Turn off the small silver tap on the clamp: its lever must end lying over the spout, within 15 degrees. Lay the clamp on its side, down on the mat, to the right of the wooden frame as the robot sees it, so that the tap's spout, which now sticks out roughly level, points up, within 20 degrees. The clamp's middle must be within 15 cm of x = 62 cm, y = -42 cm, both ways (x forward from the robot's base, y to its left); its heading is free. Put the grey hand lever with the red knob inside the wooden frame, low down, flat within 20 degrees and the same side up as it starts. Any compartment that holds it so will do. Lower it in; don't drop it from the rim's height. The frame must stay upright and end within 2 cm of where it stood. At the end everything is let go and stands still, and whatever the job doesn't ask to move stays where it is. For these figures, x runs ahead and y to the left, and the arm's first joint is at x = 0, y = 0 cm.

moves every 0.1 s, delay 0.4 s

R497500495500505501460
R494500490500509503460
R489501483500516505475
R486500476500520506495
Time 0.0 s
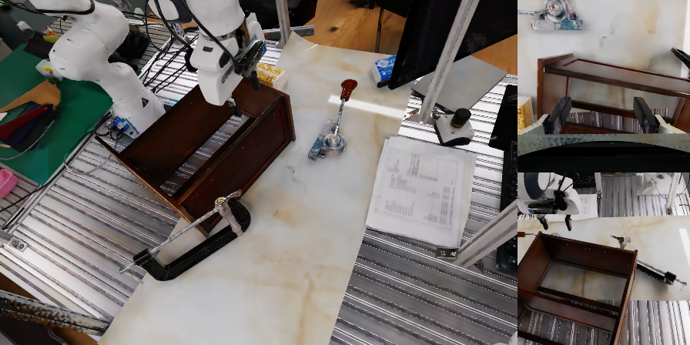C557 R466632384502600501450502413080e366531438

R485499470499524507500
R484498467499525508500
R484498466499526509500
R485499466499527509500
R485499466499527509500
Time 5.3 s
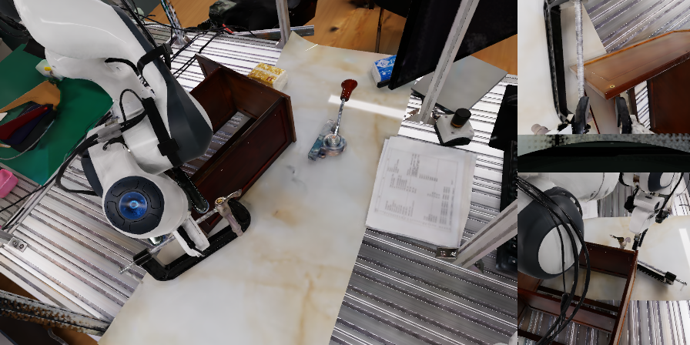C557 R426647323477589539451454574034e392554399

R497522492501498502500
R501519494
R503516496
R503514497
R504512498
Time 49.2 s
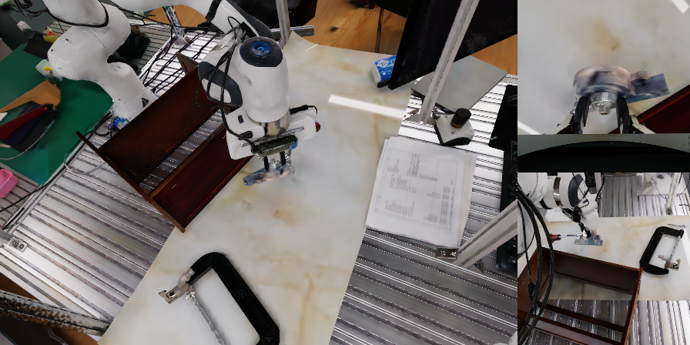C557 R478662358494600500403495475035e396546418

R509487507502503496490
R508485506501503496490
R506483506501503495490
R505483506501503495490
R505483506502503496490
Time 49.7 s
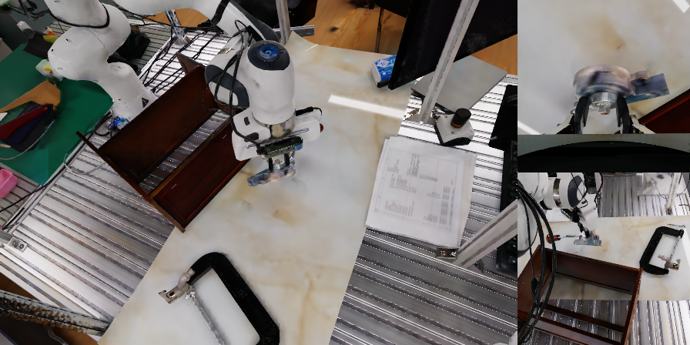C557 R481665358494600500403494475035e398547417

R502483506501502497490
R500485505
R497489504
R494495504
R493500503
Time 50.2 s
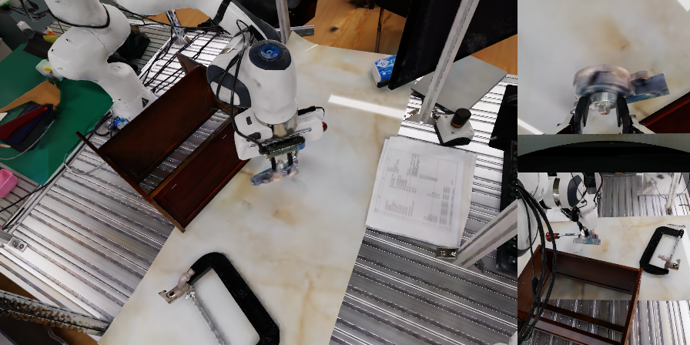C557 R483664359496600501403496477035e398548417

R494504502
R496504501
R498503500
hold
hold
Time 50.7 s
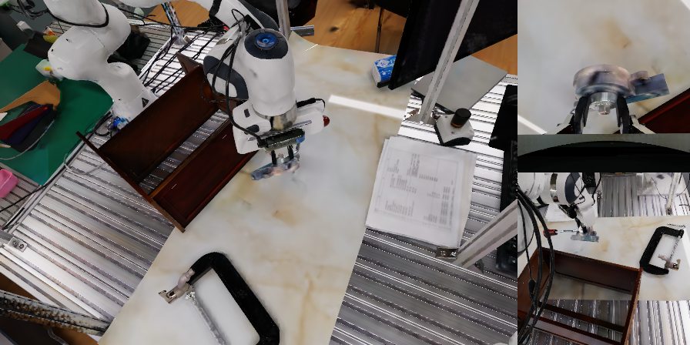C557 R483660360498600501403498477035e396546418

R502499499
R502499499
R506507500500499499490
R510516502499498498490
R516529504499497498490
R521540506499497498490
R521546504500497499490
R520548502499497499490
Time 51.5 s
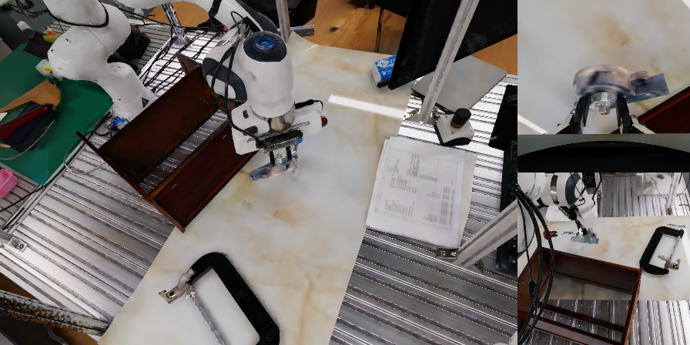C557 R482661360497600502403498477035e397546418

R517542497
R514535493
R513527488
R513522483
R513520480
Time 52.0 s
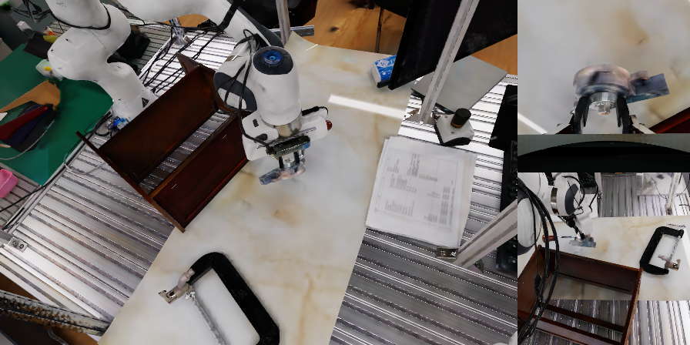C557 R487673363500600501403501475035e401550416

R512522477
R510526478
R508530479
R506530483500497502490
R506531485500497502490
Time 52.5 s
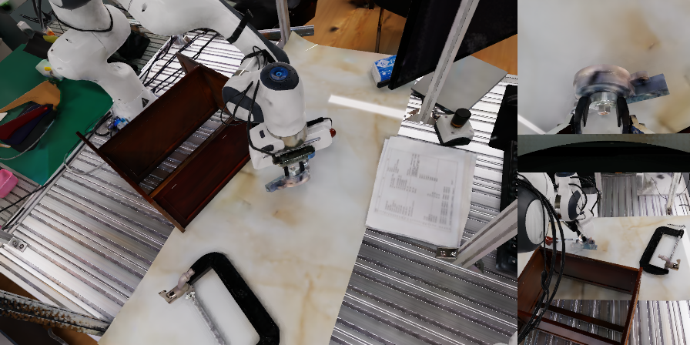C557 R490679361501600501403501475035e405554413

R505532487500497502490
R504532489500497502490
R504531491501497502490
R503532492501497502490
R503532492501497502490
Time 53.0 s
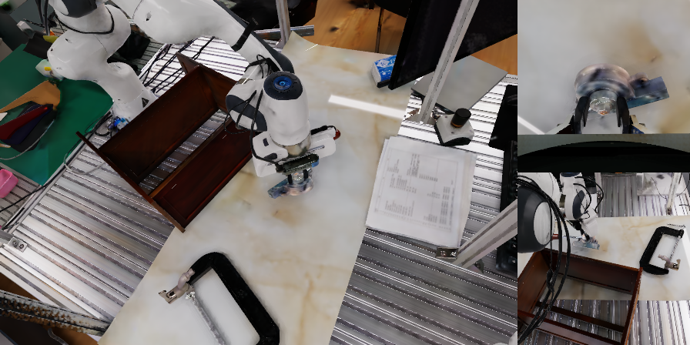C557 R491681356502600500403502476035e407557411

R502532493501497502490
R502531495500497503490
R501529496501496503490
R500527498501496503490
R500525498501496503490
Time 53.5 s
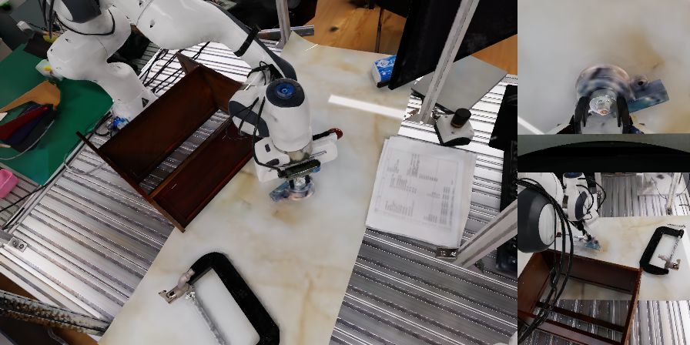C557 R492684354502600500403502476035e408559409

R499524498501497503490
R499523498500497503490
R499522499500497503522
R499518500500498502522
R500511500500499501517
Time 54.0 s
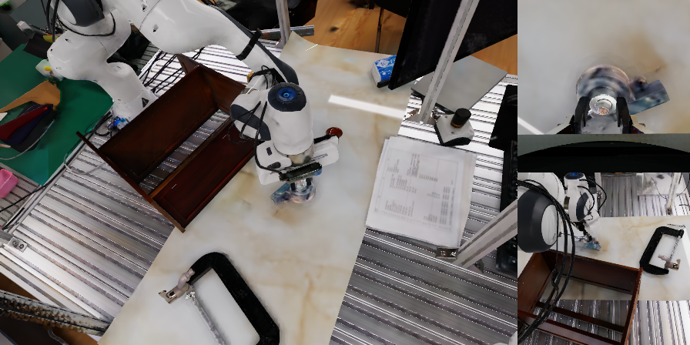C557 R493686353502600500403502476035e409561408

R502502499
R502495499
R500500500500500500500
hold
hold
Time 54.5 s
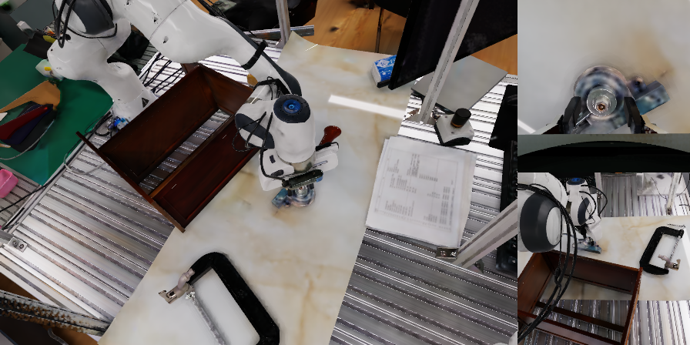C557 R492692353500600501404500473055e412565407

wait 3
R499491501
R499483501
R498469501
R497456502500502500500
R492442505500505500500
R488433508500509500500
R480426514500516500500
R473423519500521501500
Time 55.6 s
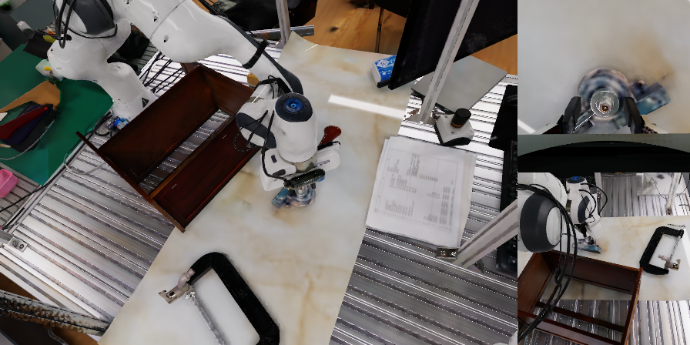C557 R493690352500600501404500472055e411564408

R465425524500525501500
R460428527500528501500
R454438531500529500494
R450447533500530500494
R448459534500529500500
